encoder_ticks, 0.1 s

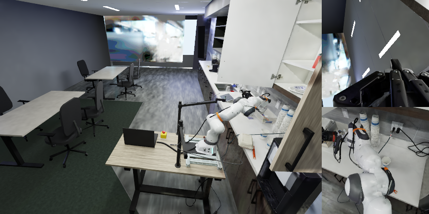R joints 15 50 33 -73 87 83 -25, 408 620 508, -65 63 43, 32 -29 90, 0. Camera -340 -1300 1191, -13 88 -46, 99 15 0
2216,2616,2425,1218,3039,2989,1765,0

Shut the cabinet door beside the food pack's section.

2227,2707,2480,1274,3112,2954,1838,0
